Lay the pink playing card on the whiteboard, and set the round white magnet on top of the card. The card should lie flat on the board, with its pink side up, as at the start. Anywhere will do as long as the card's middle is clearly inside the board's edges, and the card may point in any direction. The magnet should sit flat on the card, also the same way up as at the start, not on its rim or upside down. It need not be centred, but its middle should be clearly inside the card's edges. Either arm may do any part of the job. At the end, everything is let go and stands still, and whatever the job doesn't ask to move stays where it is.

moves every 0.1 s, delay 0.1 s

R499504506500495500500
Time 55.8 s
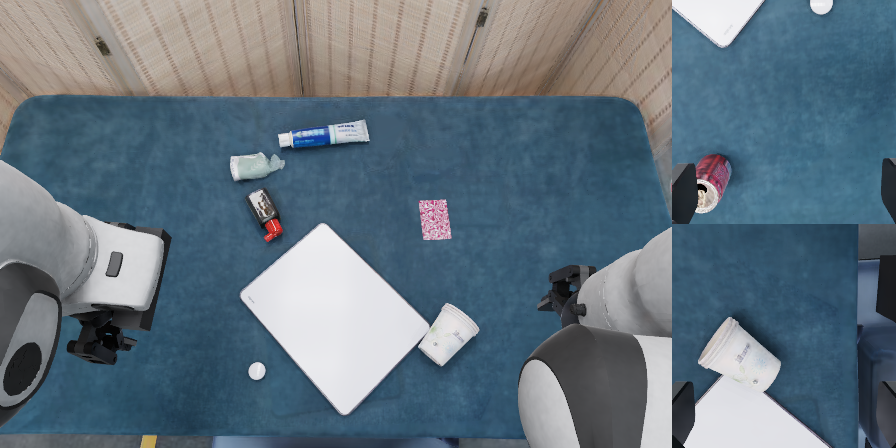C567 R563641269499600497494497400085e555556153 L440638281500600502491502400085e431556161

R498508512500491500500
R496516524500483500500
R494525534499478500500
R495524529498483500500
R496528534497483500500
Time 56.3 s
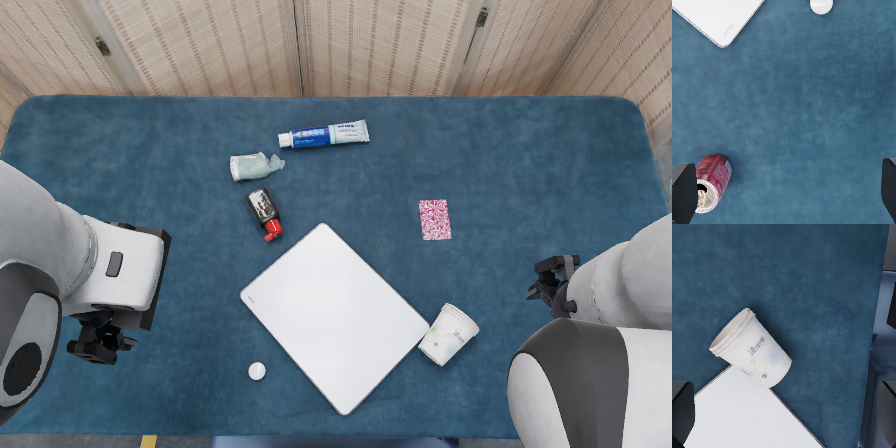C567 R562643273499600501507501400085e556555155 L440638281500600502491502400085e431556161

R497529538497483500500
R498527539497483499500
R498530541497482499500
R497532543497480499500
R498531541498482498500
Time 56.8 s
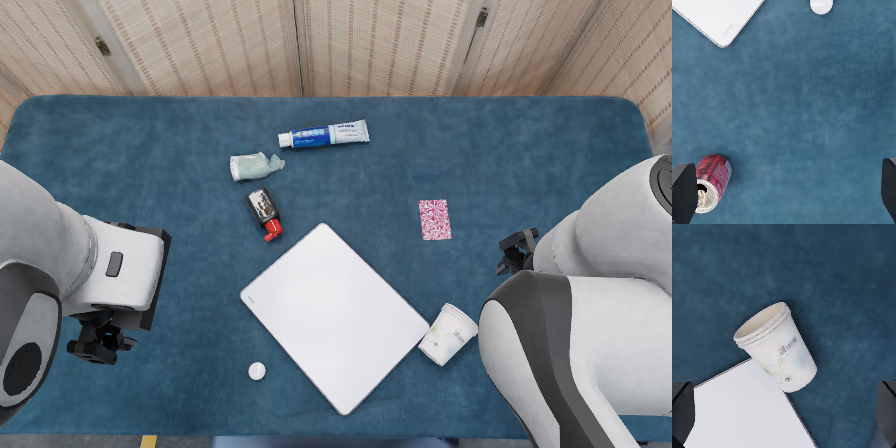C567 R559652285498600500530500405085e559550172 L440638281500600502491502400085e431556161

R498532542498481498500
R498534543498480498500
R498531539498482498500
R498533541498481498500
R498535542498481498500
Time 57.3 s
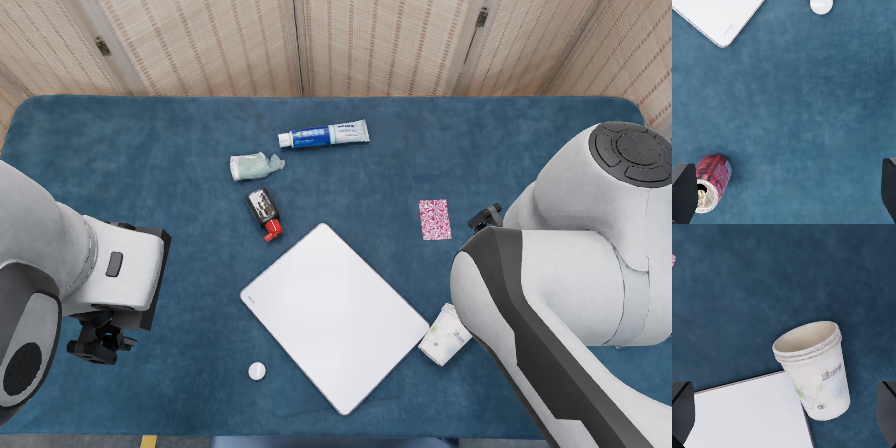C567 R556661297498600500549501413085e559548189 L440638281500600502491502400085e431556161

R498533539499482498500
R498536540499481498500
R497537541499480499500
R497535538499482499500
R497537540499482499500
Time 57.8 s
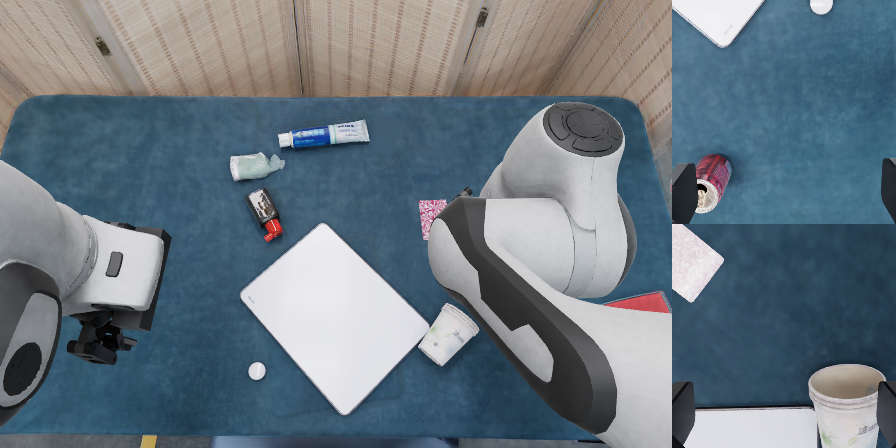C567 R554672311499600500569500428085e558550207 L440638281500600502491502400085e431556161

R496539540499481499500
R495537538499482499500
R494539538499482499500
R493541539499481500500
R494539536499482500500
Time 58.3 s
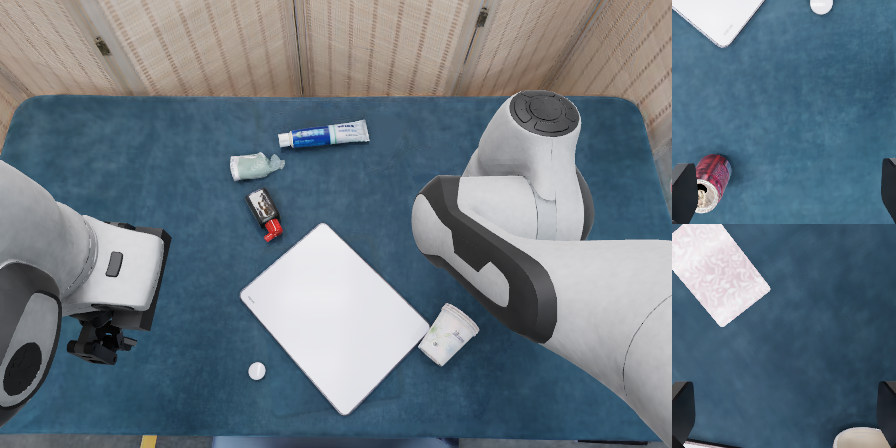C567 R552682322500600499584500445085e556556223 L440638281500600502491502400085e431556161

R494542535499482500500
R495544535499481500500
R497542533500482500500
R498544531500482500500
R499543528500482500500
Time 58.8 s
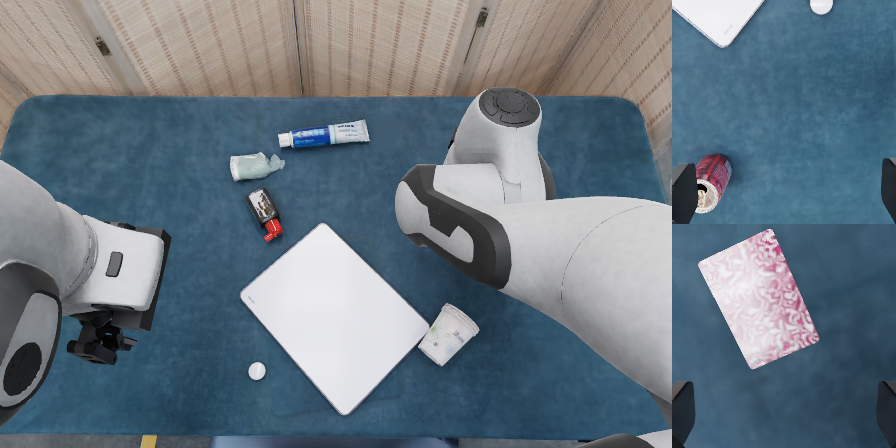C567 R549695332500600499594500466085e555564237 L440638281500600502491502400085e431556161

R500540525500483499500
R501532521500487499500
R501528517500487499500
R501524514500487500500
R502522512501487500500
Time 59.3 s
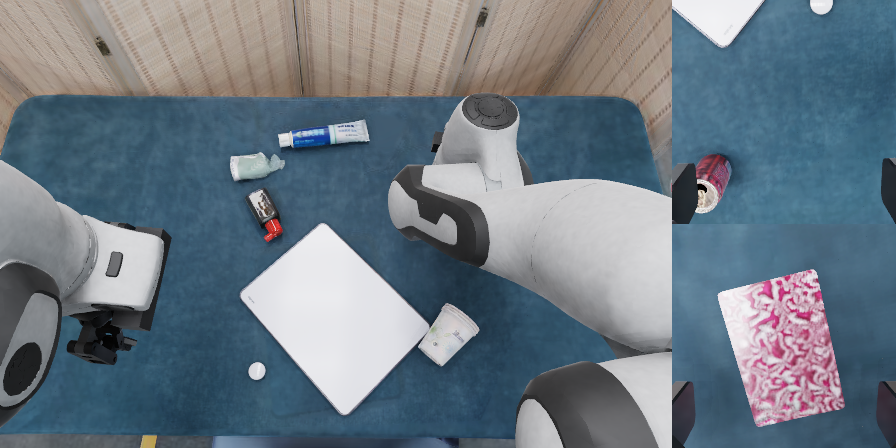C567 R548705338500600499598500481085e555571246 L440638281500600502491502400085e431556161

R502521511501489500500
R502520509500490500500
R502517508500492500500
R502516508500492499500
R502516508501491499500
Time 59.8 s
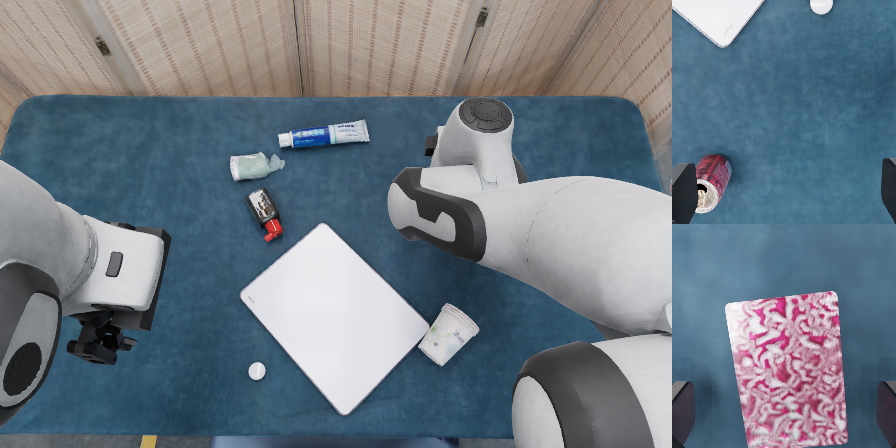C567 R548710340500600499600500494085e556575249 L440638281500600502491502400085e431556161

R501517507501491500500
R501516506500492500500
R502514506500495500500
R502511506500497500500
R502509506
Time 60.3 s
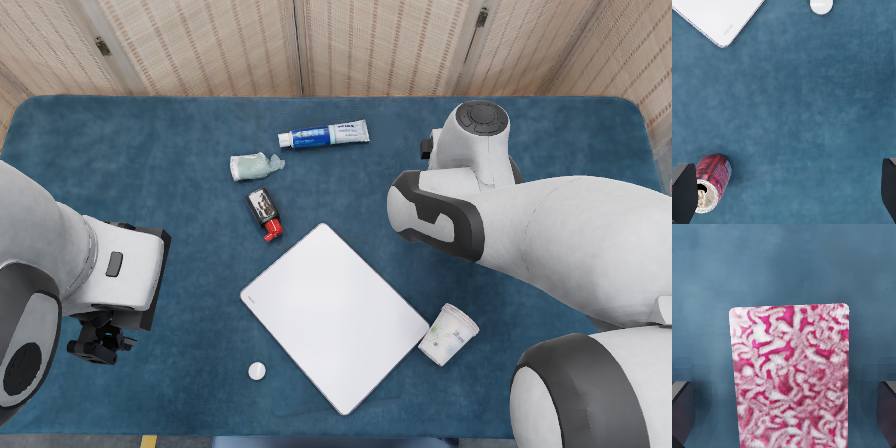C567 R548712341500600499600500501085e556576250 L440638281500600502491502400085e431556161

R502509505
R502509504
R502508504
R501507503
R500504502
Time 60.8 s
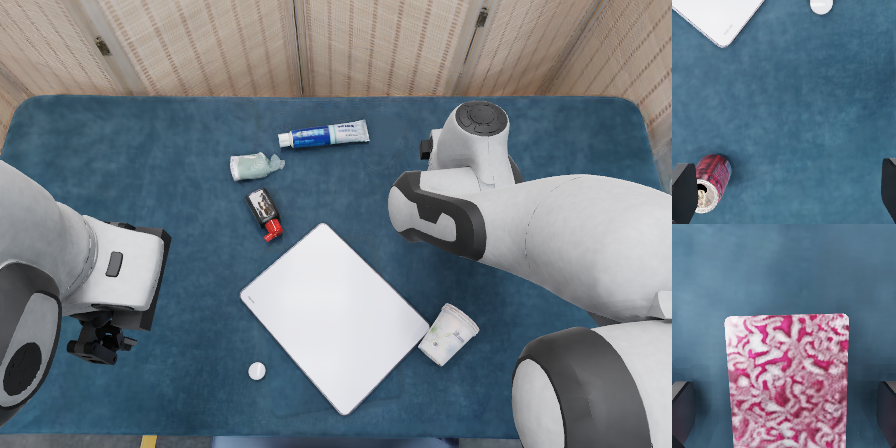C567 R548714342500600499600500503085e557577252 L440638281500600502491502400085e431556161

hold
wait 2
R499494501501499500500
R499489501501498500500
R499489500500498500491
R500489499500499500491
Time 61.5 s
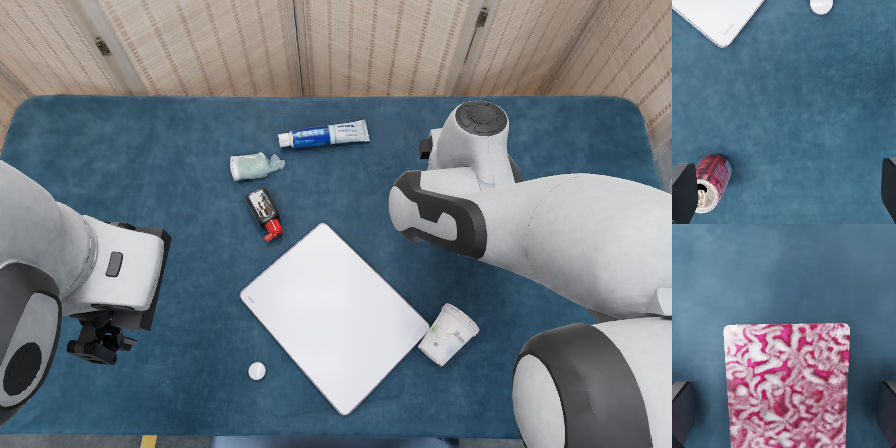C567 R548715342500600499600500504085e558578252 L440638281500600502491502400085e431556161

R501492496500499499488
R501493495
R501493494499500499492
R500494494
R500494494
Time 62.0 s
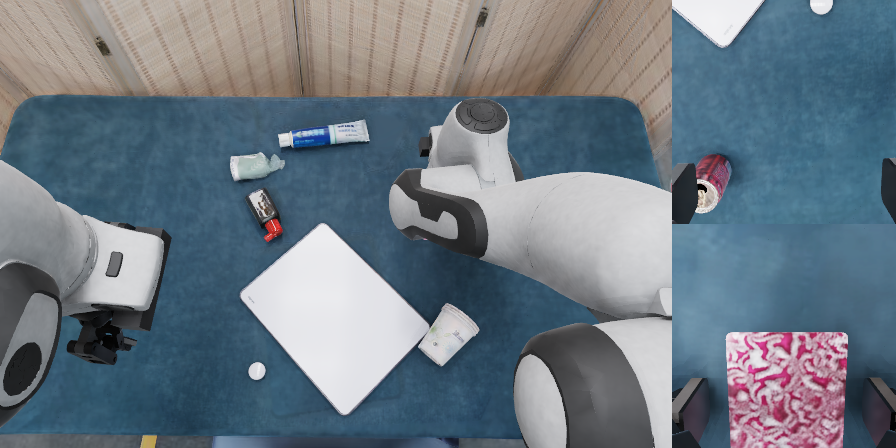C567 R548714344500600500600500505070e558578252 L440638281500600502491502400085e431556161

R499497494
R499497493
R499499494
R499500494
R499502494
R499503494499500500491
R499504494499500500491
R499505494499500500488
R496507494
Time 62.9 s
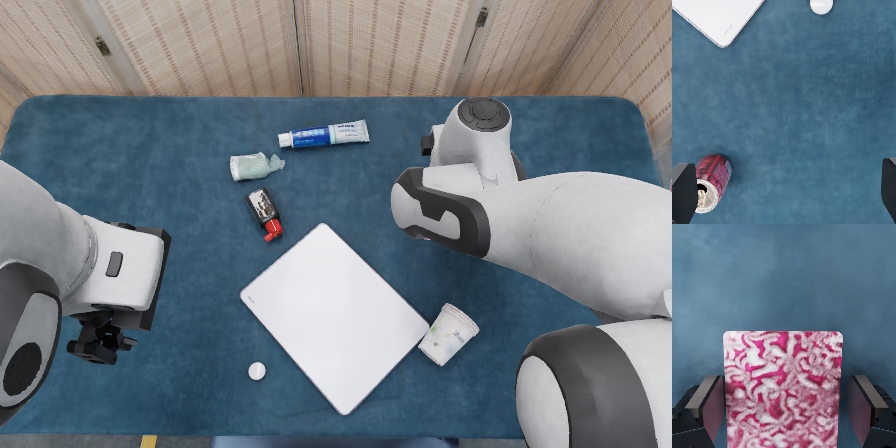C567 R549713344500600500600500505059e558578252 L440638281500600502491502400085e431556161

R497507494499501500492
R496507494499501500495
R496507494499501500487
R497508494499501500489
R497508494499501500489
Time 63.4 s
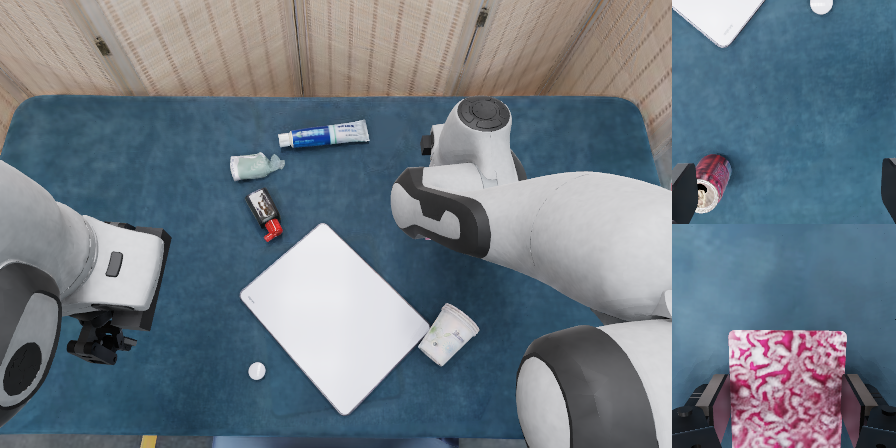C567 R549713344500600500600500506052e558577251 L440638281500600502491502400085e431556161

R497509494499501500489
R497510494
R497511494
R500500500500500500490
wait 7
R500495500
R500491500
R500482500
R500474500
R496465496
R493459493
R483463482
R474469472
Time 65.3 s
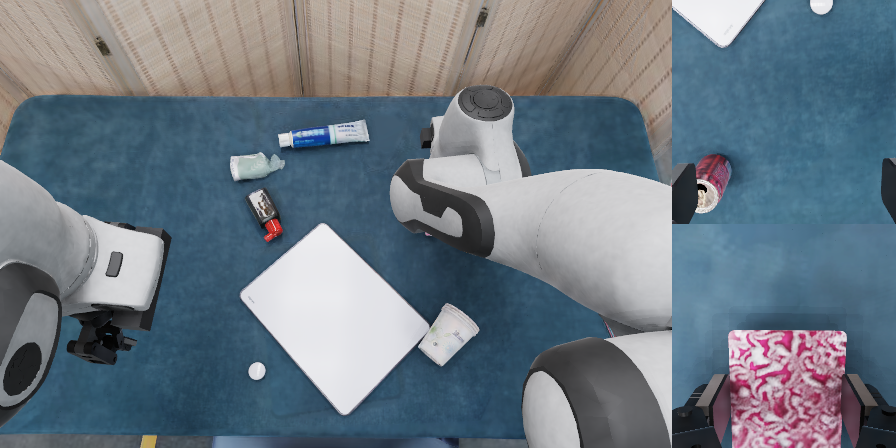C567 R548706344501600500600499506052e557574249 L440638281500600502491502400085e431556161

R477479473
R474485469
R472488468
R473490470
R470490469501503500490
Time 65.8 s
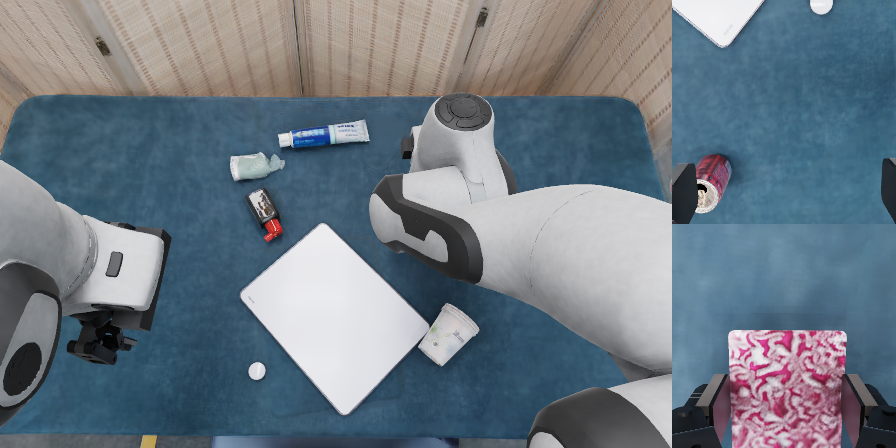C567 R538701334501600498600499508052e555568242 L440638281500600502491502400085e431556161

R469490469502503500490
R469490469502502500490
R468491468503502500490
R468492467503502500490
R469492468503502500490
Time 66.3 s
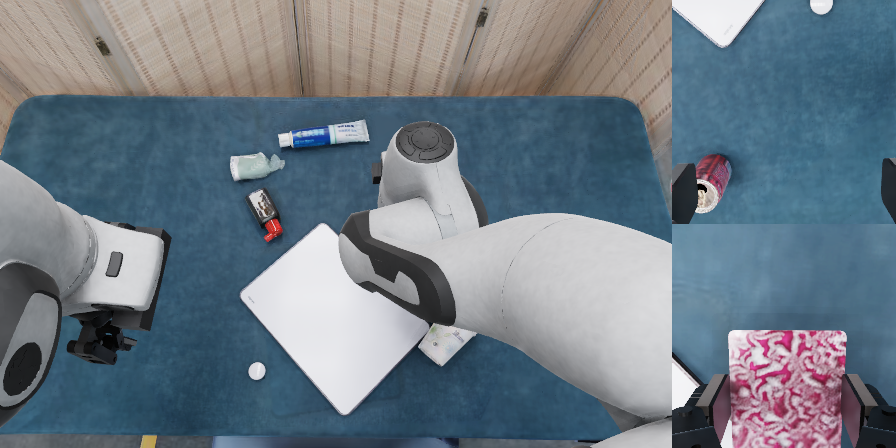C567 R525701322501600497600500507052e551564237 L440638281500600502491502400085e431556161

R469493468502502500490
R469494468503502500490
R469495469503502500490
R469497469503502500490
R469499470503502500490
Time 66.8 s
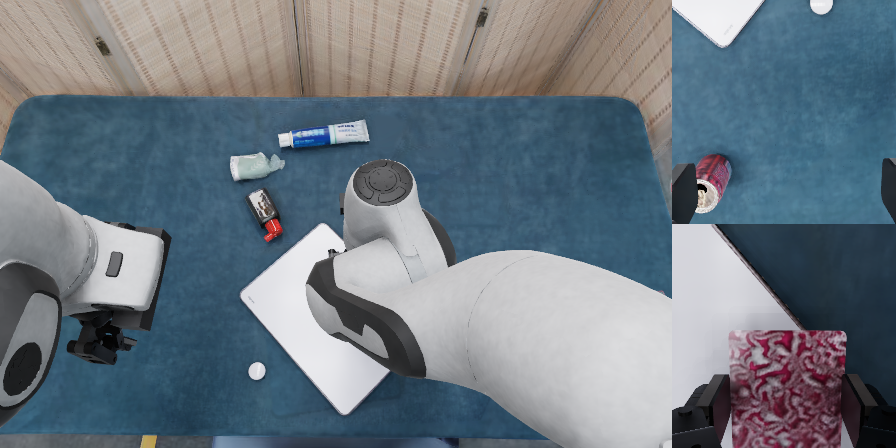C567 R512702308500600497600500507052e547561232 L440638281500600502491502400085e431556161

R474499475503502500490
R478501478503502500490
R482503483503502500490
R486503486503502499490
R490501491503501499490
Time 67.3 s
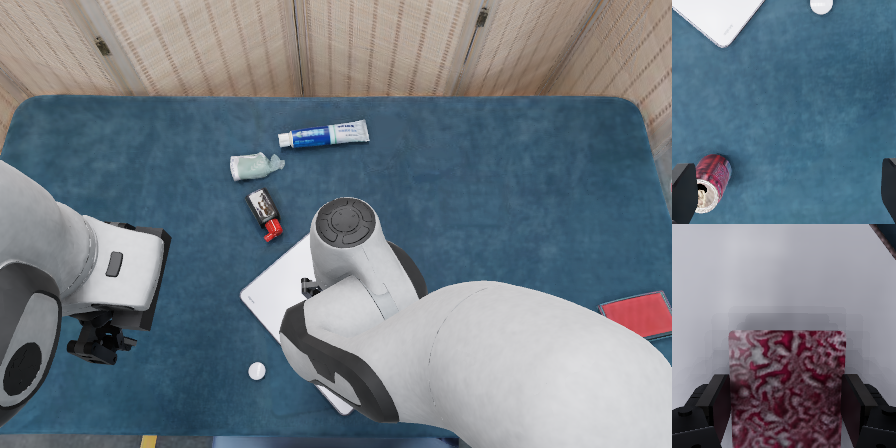C567 R502705298500600497600500506052e544560229 L440638281500600502491502400085e431556161

R492503495
R494504498
R495505500502502501490
R495507500
R495507501
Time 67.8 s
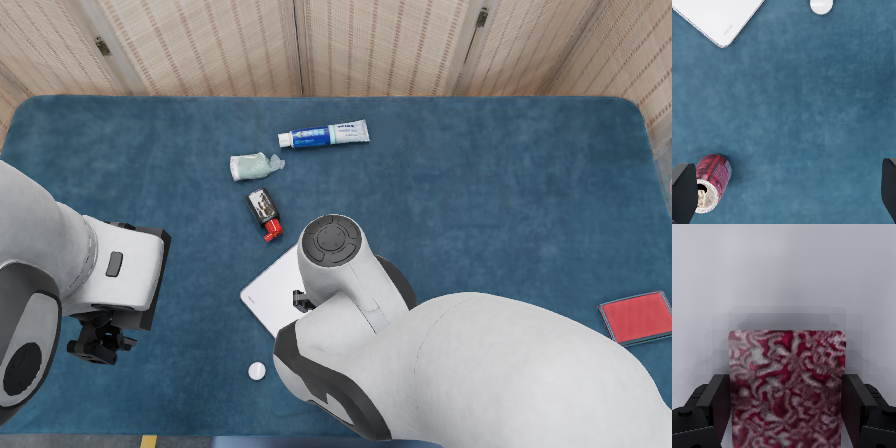C567 R499707294501600498600499507052e542560229 L440638281500600502491502400085e431556161

R495509502
R495511503
R496511504
R497509505
R497506506
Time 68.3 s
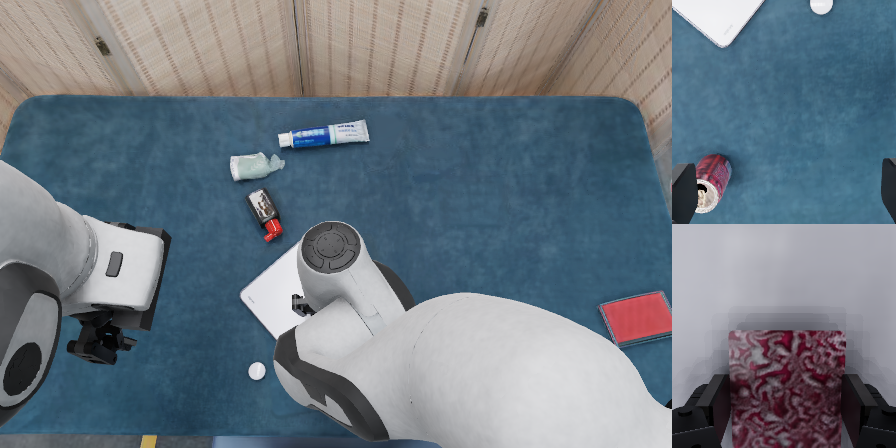C567 R499709293500600497600500506052e542561230 L440638281500600502491502400085e431556161

R498504507
R498502507
R498502506
R499502505
R499501504
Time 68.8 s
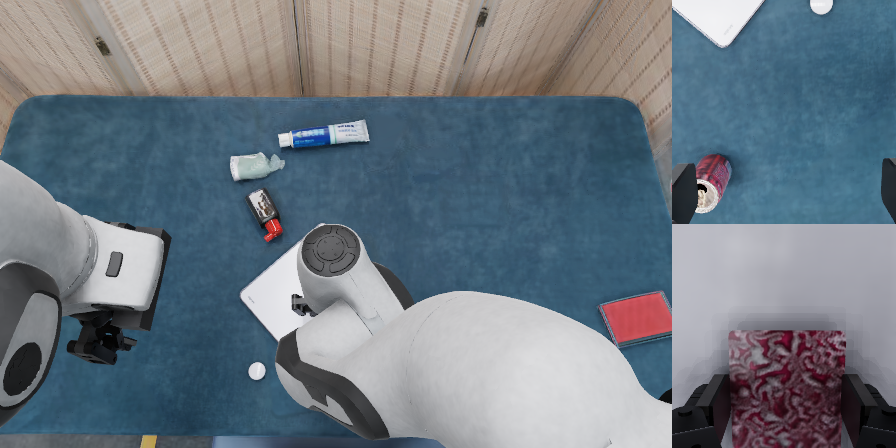C567 R498710293500600499600500505052e541562231 L440638281500600502491502400085e431556161

R499501503
R499500503
R499500502
hold
hold
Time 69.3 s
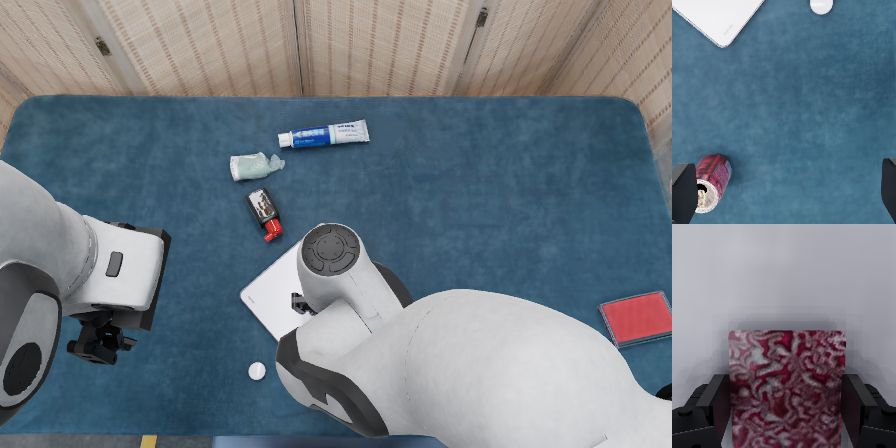C567 R498710294500600499600500505052e541562231 L440638281500600502491502400085e431556161

hold
hold
R500500500500500499533 L504507498
R500499500500500499533 L507514496
R500499500500500500533 L514527492
R500499499500500500522 L520539489
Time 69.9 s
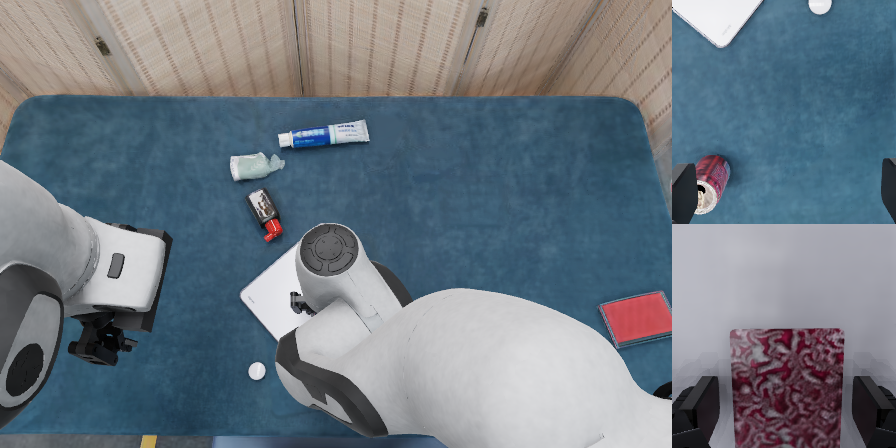C567 R498710294500600500600500505069e541562231 L440639281500600502491502400085e431556161

R501499499500500500510 L521539489
R501494499 L523542488
R502490499 L523543488
R502485499 L524545489
R506475499 L525548488
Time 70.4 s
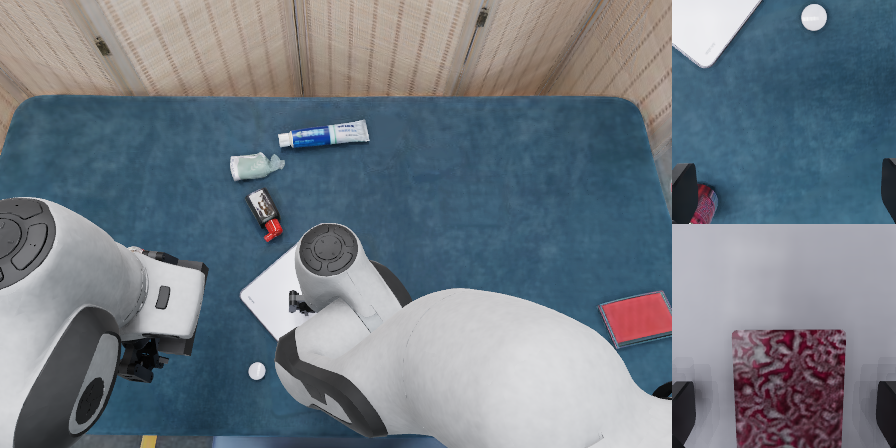C567 R498710294500600500600500505084e541562231 L446651277499600502490502401085e431556161

R510466497 L525550489498499499500
R514459496 L524550489
R522454494 L523550490
R529452491 L522550491
R535452487 L522551490
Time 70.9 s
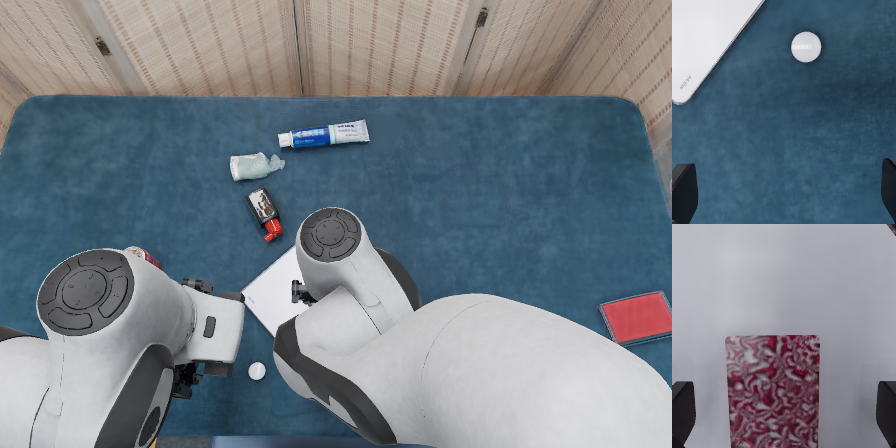C567 R500701297501600501600499505084e543558226 L453669273499600502490502401085e431553167

R529464484 L517538492
R531468482 L517538492
R534471481 L517540493
R540471481 L518545492
R533476483 L515538492
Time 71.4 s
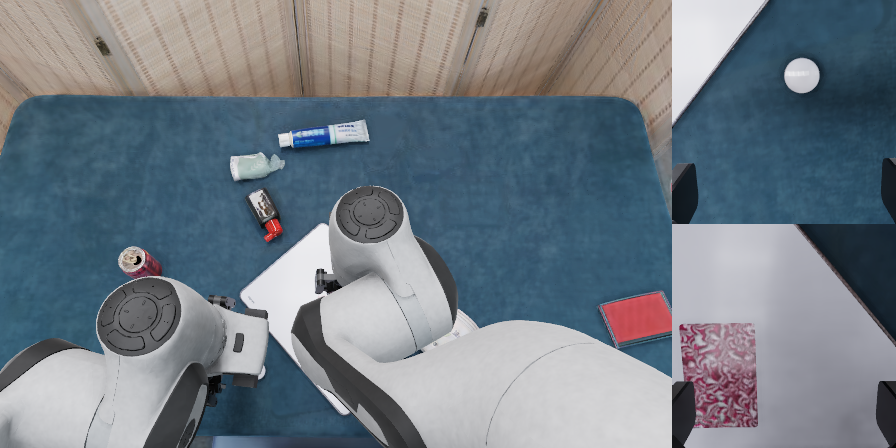C567 R511690298502600501600498505084e548553215 L458682271499600502490502401085e434550179

R536476483 L514541491
R538477482 L514543493
R542476482 L515547492
R534480483 L513539492498498499500
R535481483 L511537493497498499500
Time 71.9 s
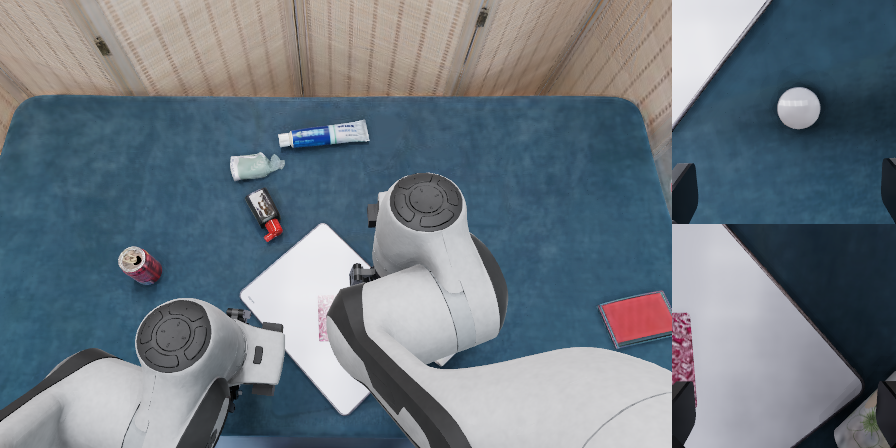C567 R525683298502600500600498505084e552550208 L462695270499600502490502401085e437548194

R536481482 L509535495
R541481482499499503500 L509535497
R532484482499499503500 L507528499
R534484483499500503500 L506524500
R535485482500499503500 L505520502
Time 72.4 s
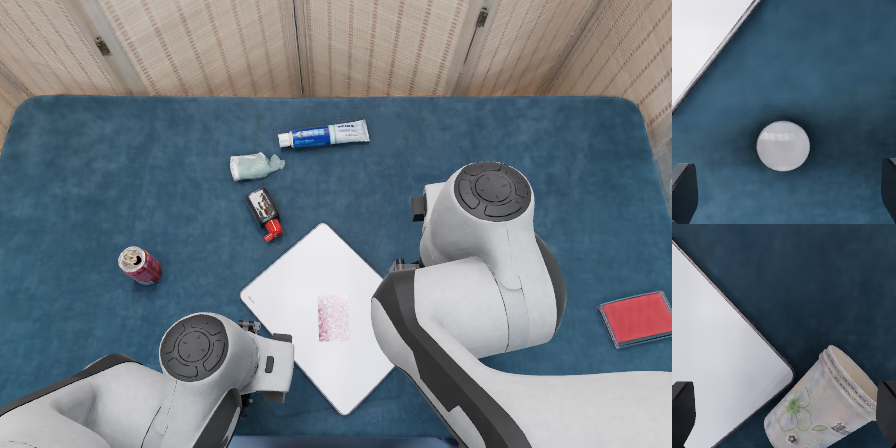C567 R539678298503600500600497504084e555549201 L464705267500600501491501400085e441549210

R538485482500499503500 L504518503
R540485482500499503500 L503514502
R537486482500499503500 L502511502
R531487483500499503500 L501508502
R520490484500499503500 L501506502
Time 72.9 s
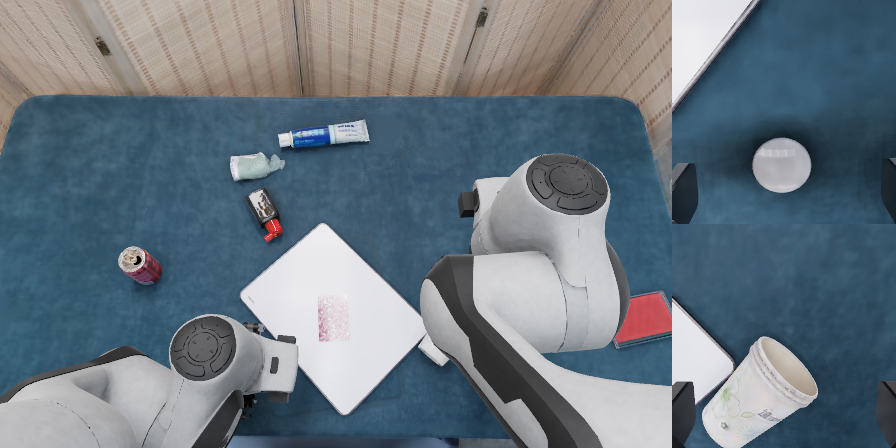C567 R554674297502600500600498504084e558548197 L465709267500600500491500400085e442551216

R515492484 L501505503
R512493485 L501505502
R511493485 L501505502
R510493485 L500505501
R509493485 L500503501
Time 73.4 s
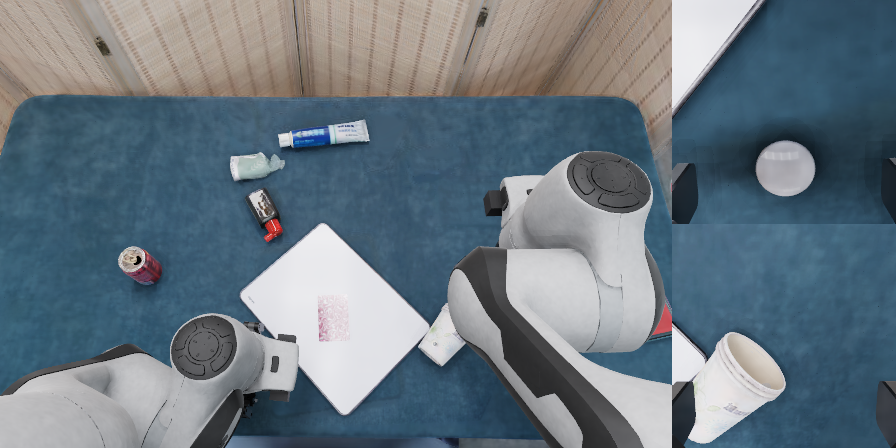C567 R561672297502600499600498503084e559548196 L465710268500600500491500400085e442551218

R509493486
R509493486
R509493486
R506494487
R503494487
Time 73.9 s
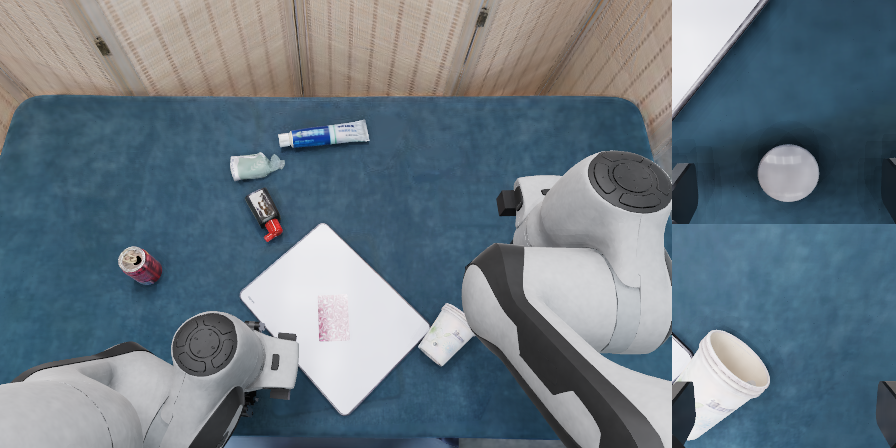C567 R565672297501600499600499503084e559548195 L465711268500600500492500400085e442551220

R501494487
R500495487
R499495487
R499495487
R499495488
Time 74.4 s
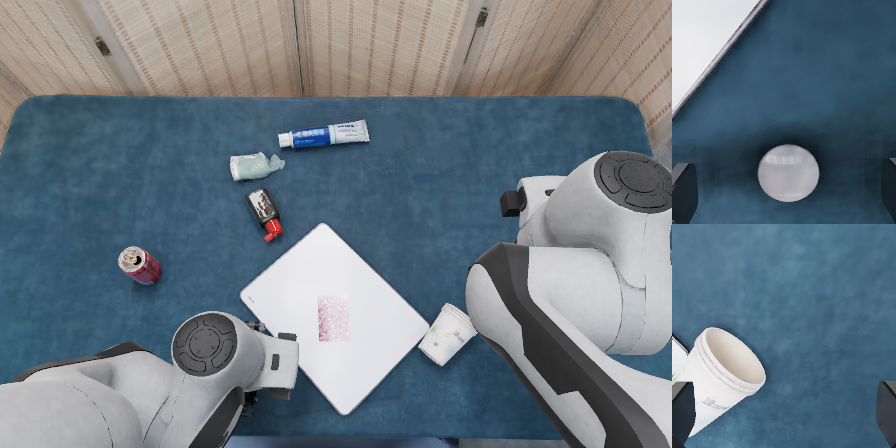C567 R566671296501600499600499504084e559548194 L465711268500600500492500400085e442551220

R498496491
R497498494
R496500498
R496501501
R498502503
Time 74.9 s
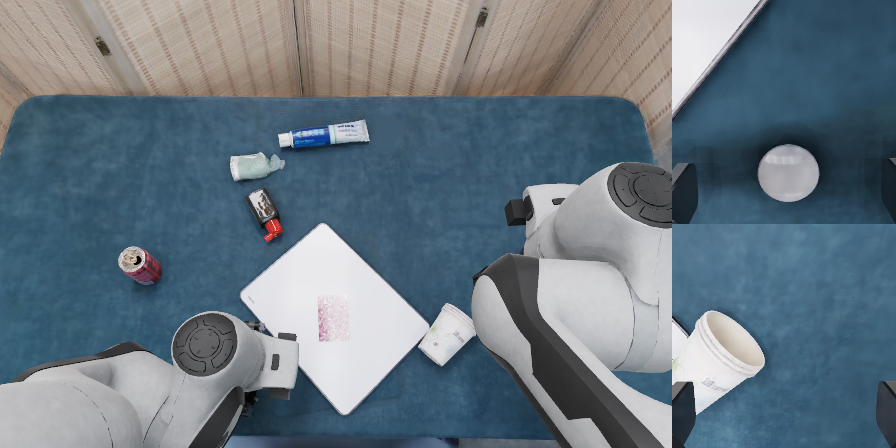C567 R566670293500600500600500505084e559548190 L465711268500600500492500400085e442551220

R499502503
R501502503
R501502503
R501502503
R500502503
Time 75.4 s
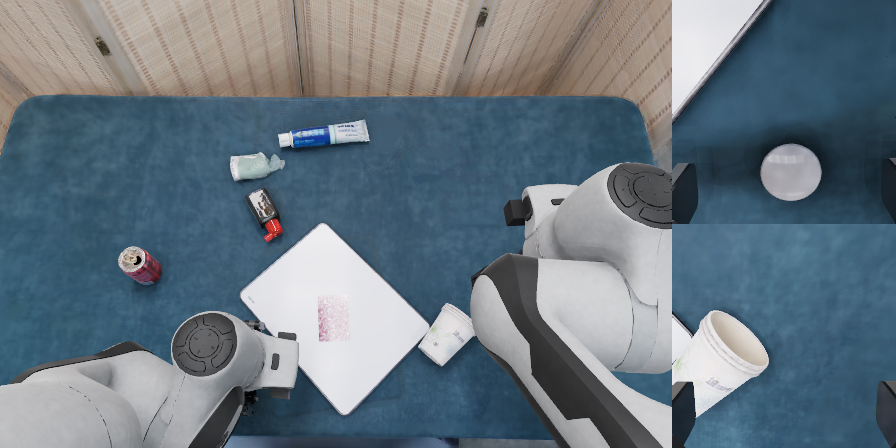C567 R565670293500600500600500505084e559548190 L465711268500600500492500400085e442551220

R500502503 L499500498
R500502503 L499501497
R500502503 L499501498
R500502503 L500500498
R500501503
R500501504
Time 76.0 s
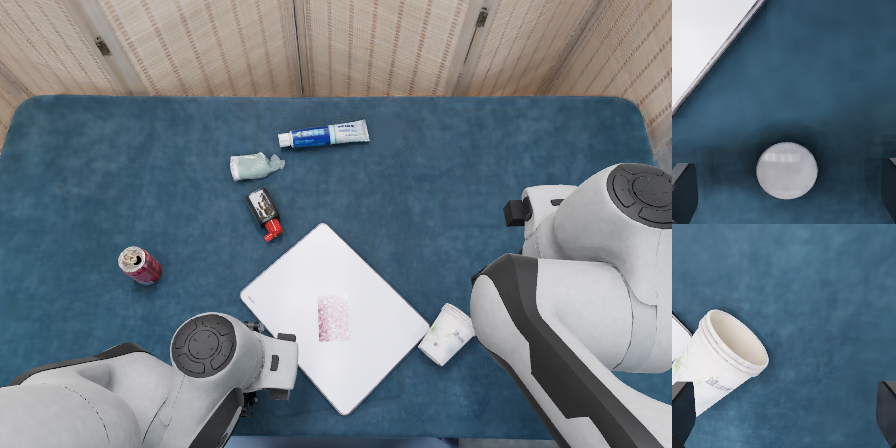C567 R565670293500600499600500505084e559548190 L465711268500600500492500400085e442551219

R500500504
R500500503
hold
hold
hold
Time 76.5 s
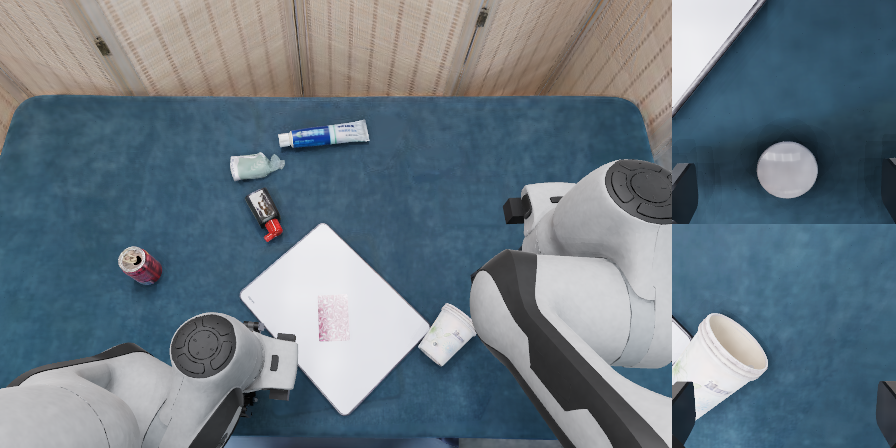C567 R565670293500600499600500505084e559548191 L465711268500600500492500400085e442551219

hold
L501501500500501500487
L500501501500501500487
L500501501500500500475
L500501501500500500487
L500501501500500500477
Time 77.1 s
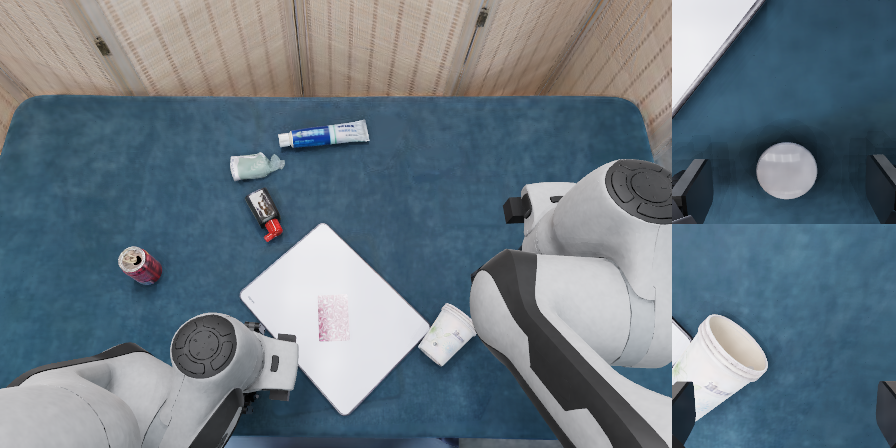C567 R565670294500600499600500505084e559548192 L465711268500600500491500400065e442551219

L500501501500500500488
L500501501500500500481
L500501501500499500492
L500501501500499500487
L500501501500499500494
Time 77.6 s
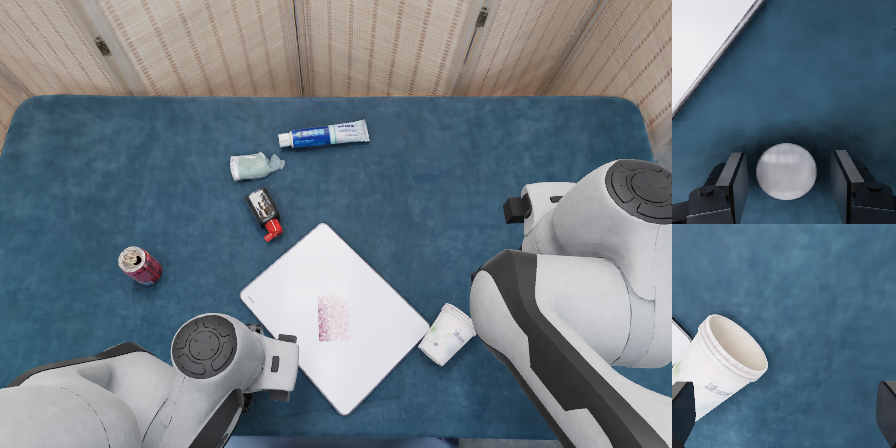C567 R565670294500600499600500505084e559548192 L465711268500600500490500400040e442551219

L500501501500499500489
L500501501500499500495
L501501501500499500466
L501501500499499500471
L501501500499500500471
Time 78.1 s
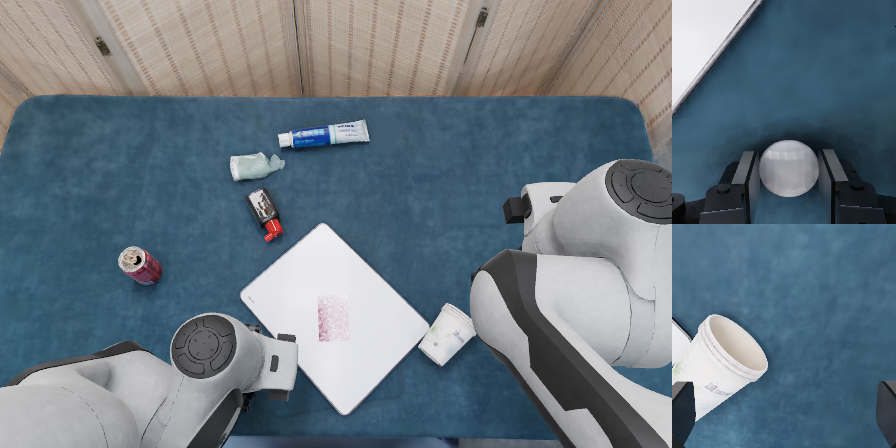C567 R565670294500600499600500505084e559548192 L464711268500600500491500400028e442551219

L501501500499500500472
L501501500499500500472
L501501500499500500472
hold
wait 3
L501496500
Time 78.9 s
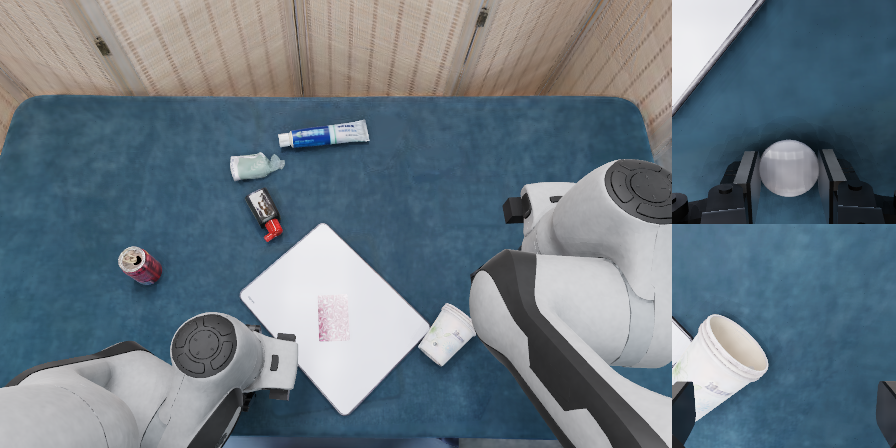C567 R565670294500600499600500505084e559548192 L464711268500600500491500400028e442551219

L500491500
L500482500
L499473500
L502464503
L506457506503501500490
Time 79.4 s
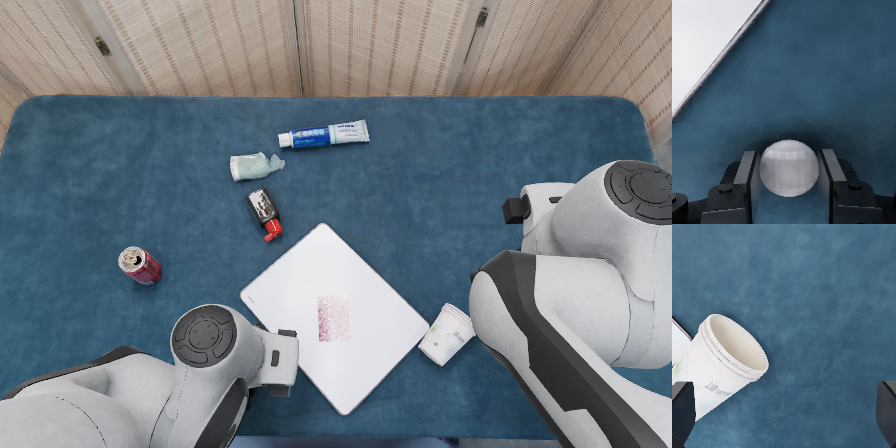C567 R565670294500600499600500505084e559548192 L465708268500600497492497400028e442550215

L517462513504501500490
L527469519503501500490
L525480517
L529491520
L532497522
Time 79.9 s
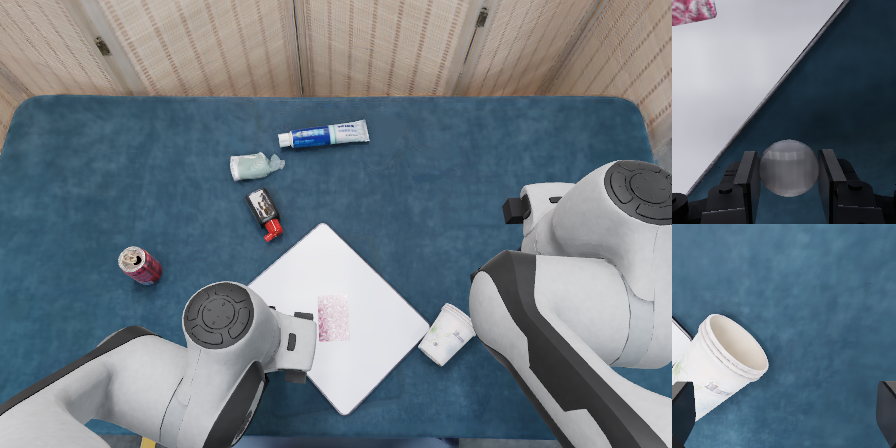C567 R565670294500600499600500505084e559548192 L472697273501600499490499401028e441548204

L534502524
L537509527
L539513528
L537516528
L533520526
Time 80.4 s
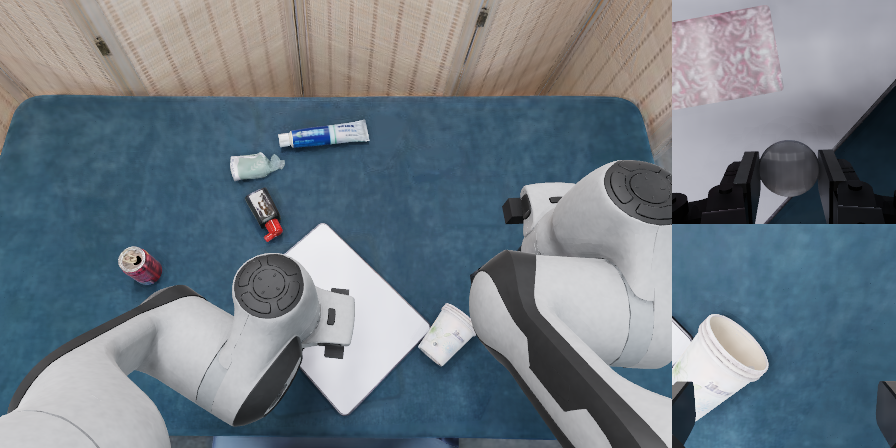C567 R565670294500600499600500505084e559548192 L484695281501600501490501400028e444550211

L528521523
L523521520
L515517516
L509516513
L504516512
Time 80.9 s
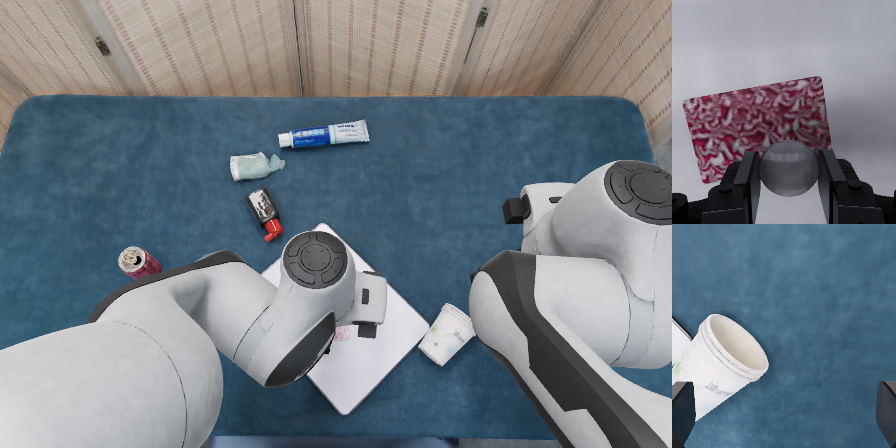C567 R565670294500600499600500505084e559548192 L496701288501600498490499400028e447554226

L502515511
L502514511
L502514510
L502514510503499500490
L501514509503499500490
